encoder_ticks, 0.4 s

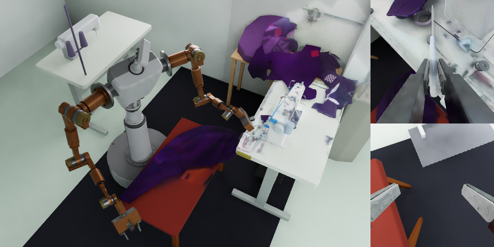R joints 117 -87 -69 -78 11 51 -7, 630 -443 -186, 53 -2 -85, -2 -100 1, 84. L joints 50 89 -91 -101 31 108 -70, 602 592 44, 24 54 -81, 91 -41 0, 10. Base. Head 50 49. Camera 1435 -685 1763, -50 41 -76, 63 78 0
3375,1054,1268,1164,2173,2625,1972,84,2613,3064,1012,899,2396,3273,1253,10,0,0,2048,2614,2602

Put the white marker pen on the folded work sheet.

3375,1054,1268,1164,2173,2625,1972,84,2445,3126,994,1092,2484,3375,1068,3,0,0,2049,2613,2602
